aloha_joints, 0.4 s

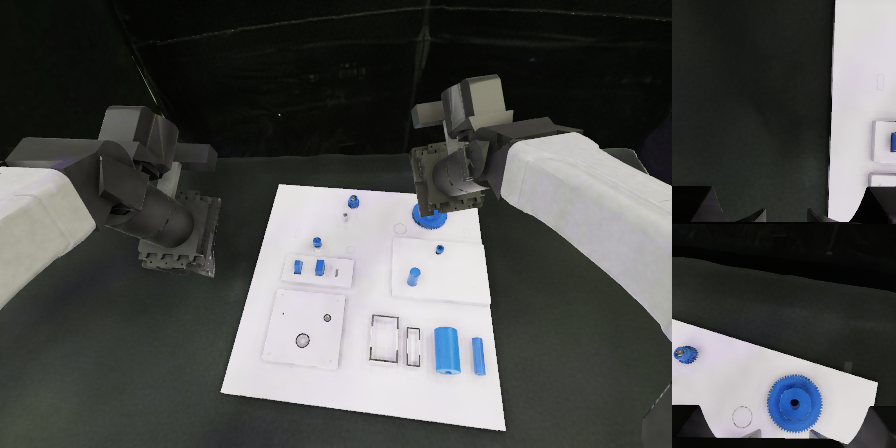R joints 6 124 102 -34 0 0, 515 -194 64, 56 6 -83, 10 -99 0, 42. L joints -9 118 102 -56 0 0, 425 179 86, 31 -5 -95, -17 -99 0, 35. Camera 182 -21 533, 57 -1 -82, -7 -100 -4
[-0.161, 2.058, 1.785, -0.979, 0.005, 0.004, 0.47, 0.105, 2.162, 1.788, -0.597, -0.001, 0.006, 0.56]

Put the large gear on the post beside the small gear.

[-0.161, 2.058, 1.785, -0.979, 0.005, 0.004, 0.47, 0.089, 2.110, 1.714, -0.513, -0.003, -0.006, 0.67]
